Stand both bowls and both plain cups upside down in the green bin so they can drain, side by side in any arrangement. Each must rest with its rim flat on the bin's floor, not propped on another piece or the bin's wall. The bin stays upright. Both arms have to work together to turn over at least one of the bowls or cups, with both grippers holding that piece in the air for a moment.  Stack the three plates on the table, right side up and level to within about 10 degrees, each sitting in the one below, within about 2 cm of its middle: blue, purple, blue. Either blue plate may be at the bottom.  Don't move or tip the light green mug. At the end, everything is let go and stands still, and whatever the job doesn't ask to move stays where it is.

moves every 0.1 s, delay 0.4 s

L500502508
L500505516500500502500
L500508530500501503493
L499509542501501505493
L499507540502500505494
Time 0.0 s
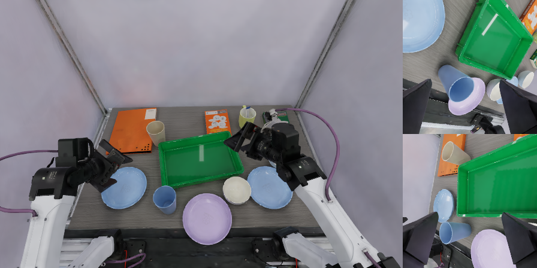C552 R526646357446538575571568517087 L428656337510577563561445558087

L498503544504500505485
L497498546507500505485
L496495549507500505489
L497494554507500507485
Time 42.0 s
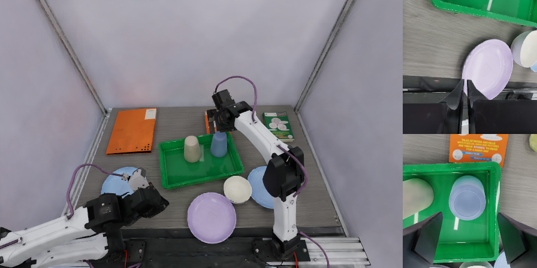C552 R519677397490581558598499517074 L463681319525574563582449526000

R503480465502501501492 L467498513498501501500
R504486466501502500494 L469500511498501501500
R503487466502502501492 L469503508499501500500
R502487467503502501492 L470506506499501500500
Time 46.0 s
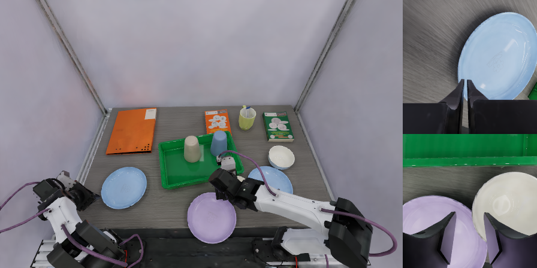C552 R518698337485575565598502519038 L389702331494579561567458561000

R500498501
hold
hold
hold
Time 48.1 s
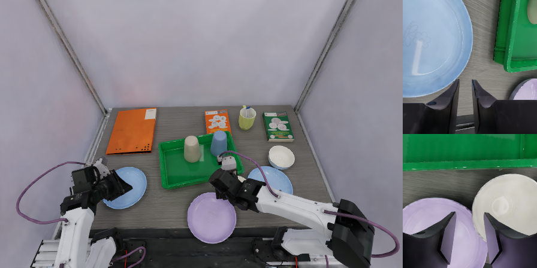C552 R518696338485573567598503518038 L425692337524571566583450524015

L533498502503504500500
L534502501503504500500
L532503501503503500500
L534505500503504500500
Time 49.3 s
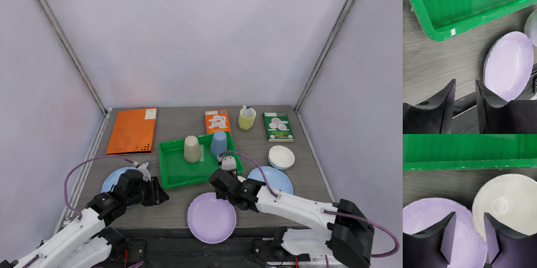C552 R518696338486573567598503518038 L462695328551569551584447487023

L519501507506501498500
L516500507505500498500
L514501507504500498500
L511502507504499499500
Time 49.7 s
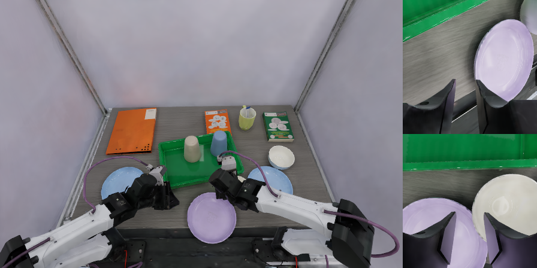C552 R518696338485573567598503518038 L472699325557568546582447477023

L509503506504500499500
L510503504504500499500
L509504504503501499500
L508503504503500500500
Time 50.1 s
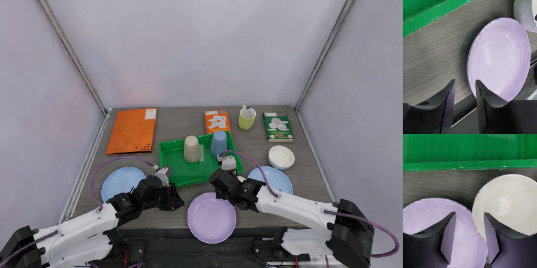C552 R518696338485573567598503518038 L476701325560566545580447473023

L505501505503499500500
L504499505503499500500
L503498505503499500500
L502499504503499500500
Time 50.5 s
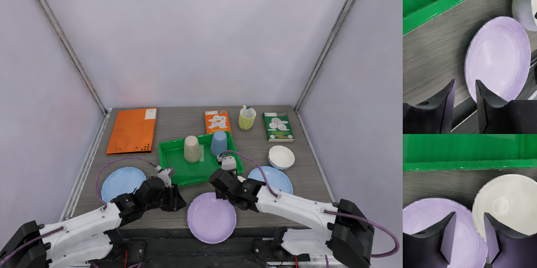C552 R518696338485573567598503518038 L479702325561565545579446471023

L501500504
L501500503
L500500503
L500501503
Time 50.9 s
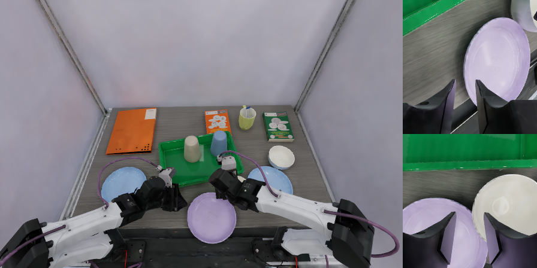C552 R518696338485573567598503518038 L479702325562565545578446470023

L499500502
hold
hold
hold
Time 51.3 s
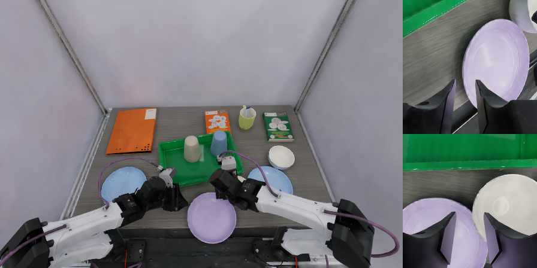C552 R518696338485573567598503518038 L480702325562564546578446469023

hold
L503507498497501503500
L507513497495502505500
L510519496494503507500
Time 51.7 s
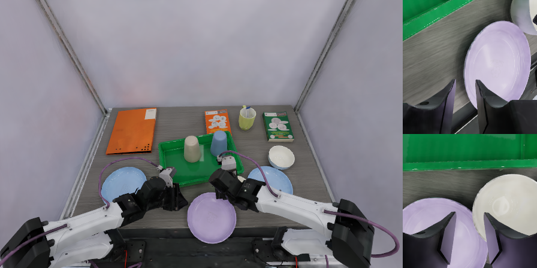C552 R518696338485573567598503518038 L480702326561564546579447469023

L512515498494503507500
L514505502497502503500
L514498505499501501500
L512498505499501501500
L510500504498501502500
L510500504
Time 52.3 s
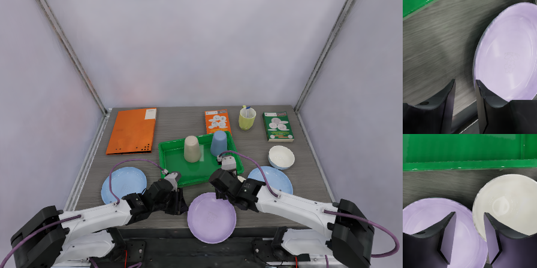C552 R518696338485573567598503518038 L480711323556573539583452470023

L510500503498500501500
L510501502498501502500
L509499504
L508496505
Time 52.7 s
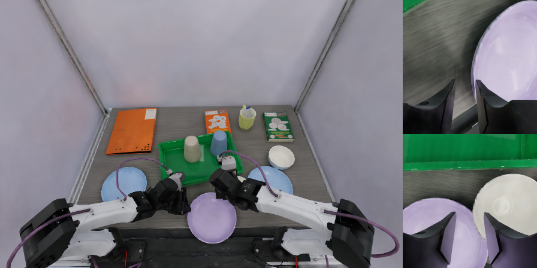C552 R518696338485573567598503518038 L482713323554576536584454470023

L506494505
L505493504
L505493504
L505493504
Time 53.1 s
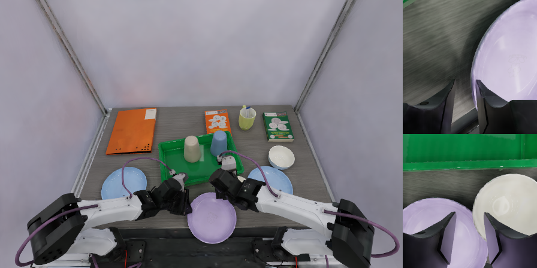C552 R518696338485573567598503518038 L484715322553578534585456470023

L504494504
L502498501
L499501499
L498503498
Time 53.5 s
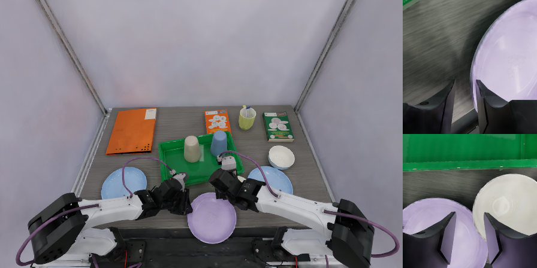C552 R518696338485573567598503518038 L484715323553578534584456470023

L498502499
hold
hold
hold
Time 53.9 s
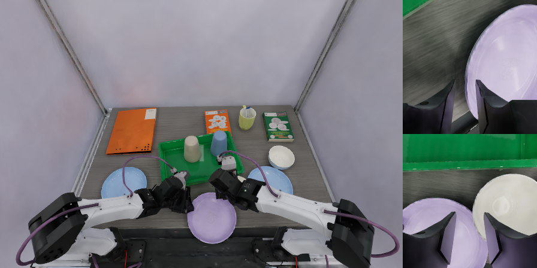C552 R518696338485573567598503518038 L485714323553577534584456470023

L500500500500500500477
L500500500500500500477
L500498499500500500485
L499495499500500500495
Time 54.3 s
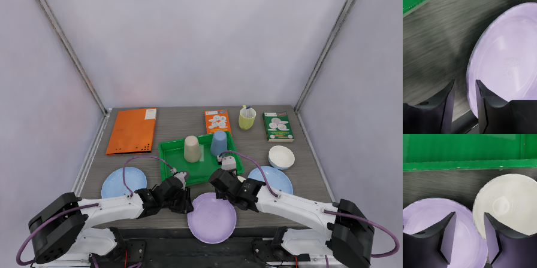C552 R518696338485573567598503518038 L485714323553578534584456470023

L497491498500500500495
L496486496500500500495
L495479495
L496473495
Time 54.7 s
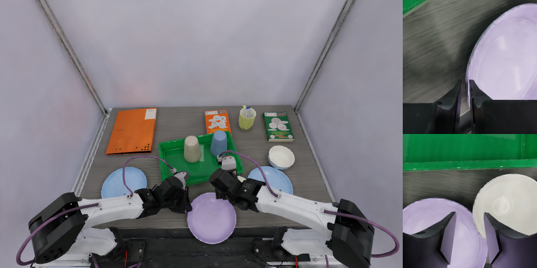C552 R518696338485573567598503518038 L485714323553578534584456470006

L496470493501500497495
L494471490501500496495
L484472484501500497495
L475473479
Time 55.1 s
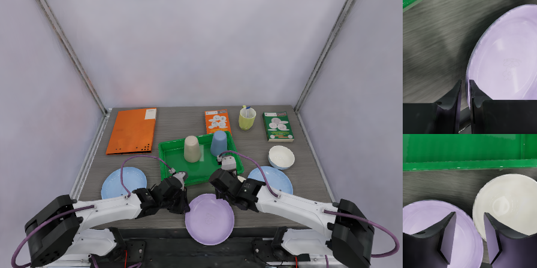C552 R518696338485573567598503518038 L483712322551580533586458471006

L474477480
L468480482499499499495
L462486485497498501495
L456486487496498502495
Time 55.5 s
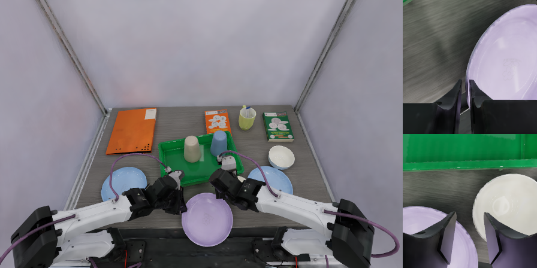C552 R518696338485573567598503518038 L479703319552578535585456470006

L467489490497499501495
L469487494497501501495
L471484499498502500495
L467480505499501499495
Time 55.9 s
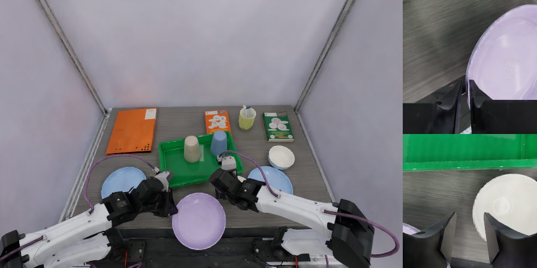C552 R518696338485573567598503518038 L471696316553576538585455472006

L467478509501501498495
L469479509500503497495
L474484508500504497495
L475485511500503497495
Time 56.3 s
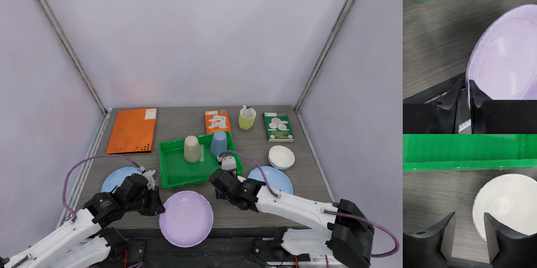C552 R518696338485573567598503518038 L459693317547579539588458479006

L476487513500504497495
L475487516501502496495
L473487519502500496495
L473488518503499495495
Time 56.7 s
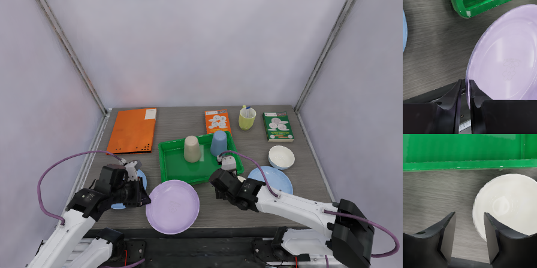C552 R518696338485573567598503518038 L446688323543579544590458487006

L472487519504497495495
L483488514504500495495
L482491512504498495495
L479493512504495495495
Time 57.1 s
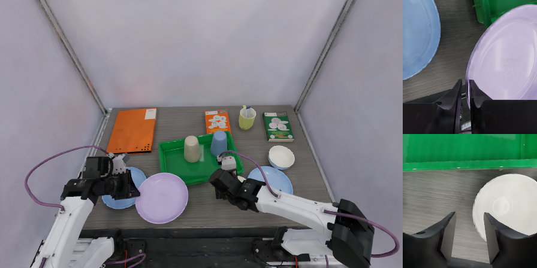C552 R518696338485573567598503518038 L434687329538581545591459496006

L472494513504491495495
L467496513504488496495
L466497511505487496495
L472496510506489496495
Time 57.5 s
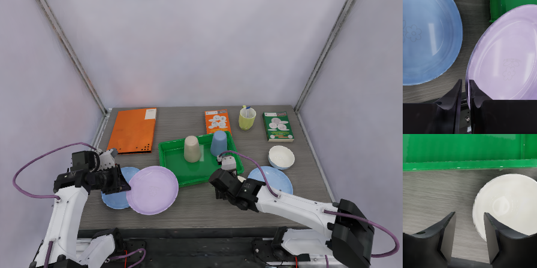C552 R518696338485573567598503518038 L424686334534581548591459503006

L470499508507487497495
L469501506507486497495
L477501505507490497495
L478507500506489497495
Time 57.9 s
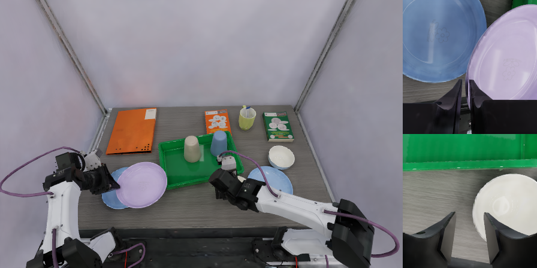C552 R518696338485573567598503518038 L412687336526582552589459521006

L481512497505489496495
L480517493505486496495
L480518493505485496495
L490512498506491497495
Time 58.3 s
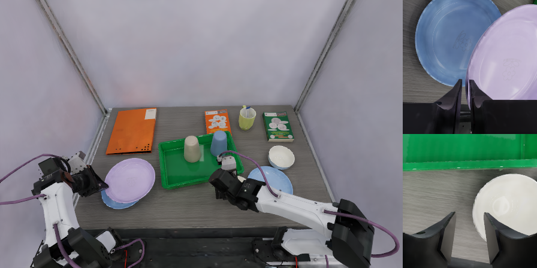C552 R518696338485573567598503518038 L401688336515580557585459535006

L493511499506491497495
L495510500506491498495
L497509500506492498495
L498510501505492498495
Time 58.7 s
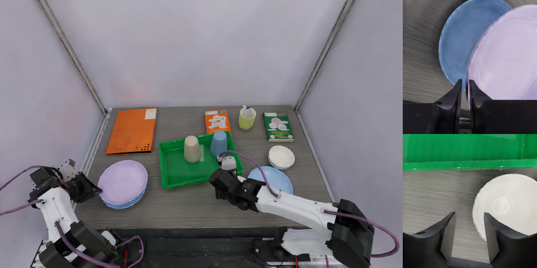C552 R518696338485573567598503518038 L393693333507581559578459548006

L499509502505493498495
L499510502505493498495
L499508501504494498495
L499507502504495499495
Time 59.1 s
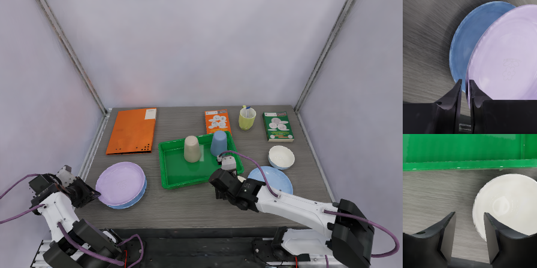C552 R518696338485573567598503518038 L391697332502580560573458554006

L500507503504497500495
L501508502503497499495
L502507502503498499495
L501506502503498499495
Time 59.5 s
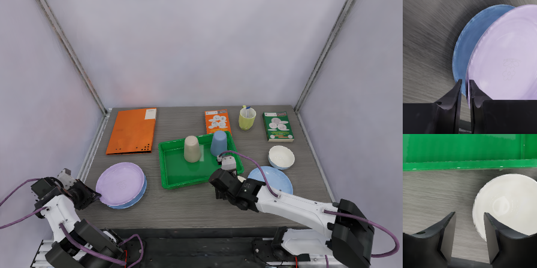C552 R518696338485573567598503518038 L390700331499579561570457557006

L502505502503499499495
L503504502503499499495
L503503502503499498495
L503502501503500498495
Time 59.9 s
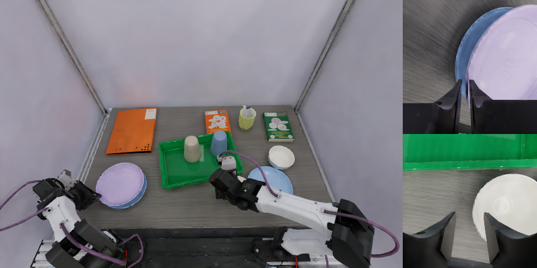C552 R518696338485573567598503518038 L389702331497579561569457558006

L504502501503500498495
L504502501503500498495
L504502501503500498495
L504499502503500498495
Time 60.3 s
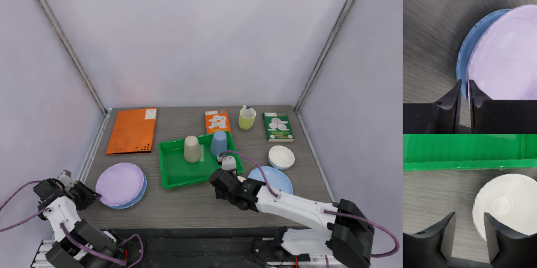C552 R518696338485573567598503518038 L389702332497579561569457559006

L502497503503500499495
L502497503
L502498502
L502499501
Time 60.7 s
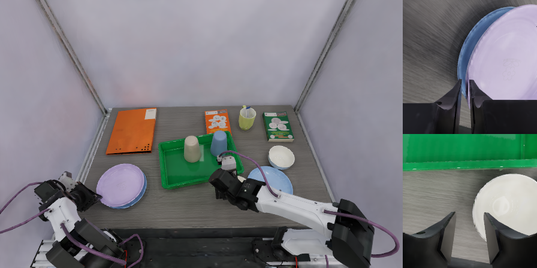C552 R518696338485573567598503518038 L389704331497579561568457559006

hold
hold
hold
R502508501498501497500 L501505500
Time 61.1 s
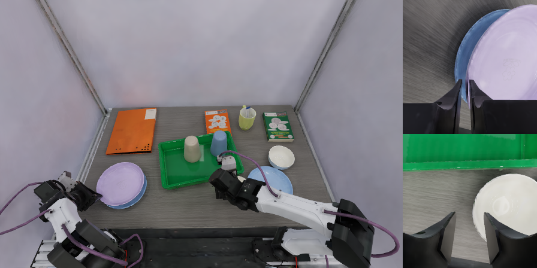C552 R518696338485573567598503518038 L390703332497577563568455558006

R504516502496501493500 L501510501498501500495
R505525503493501490500 L500515502
R506528503492501489500 L499517502497501501495
R505524503494501491500 L497517502497501501495
R506520503495501492500 L497515501497500502495
R504511502497501495500 L495510501498500502495
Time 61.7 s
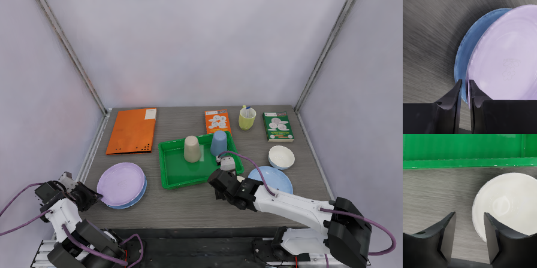C552 R518699338488575565598500518038 L390704332498577563567454558006

R503504503498501498500 L495507500498500503495
R502499503 L495505499498499502495
R502498503 L496505499497499502495
R503499502 L497505498497499502495
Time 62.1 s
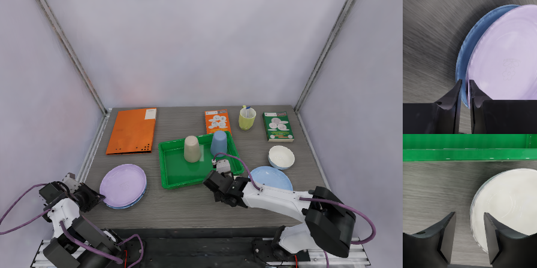C552 R519707338496580560598491518038 L391708332499578563568454557006

R503499502 L497505498497499502495
R503500502 L497504498497499501495
L498504498
R500499500500499499462 L498502499498500500519
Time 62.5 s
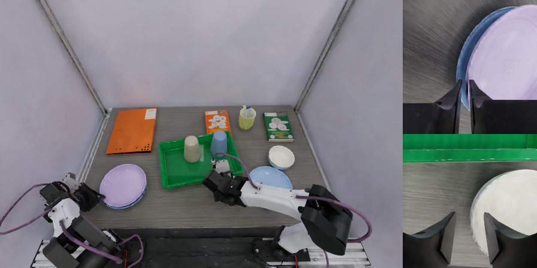C552 R519707338497581559598491518038 L391708333499577563568454557006

R500500500500499499462 L499500500500500501519
R500500500500499499475 L499499500500500501517
R500500500501500500495
R500500500501500500495
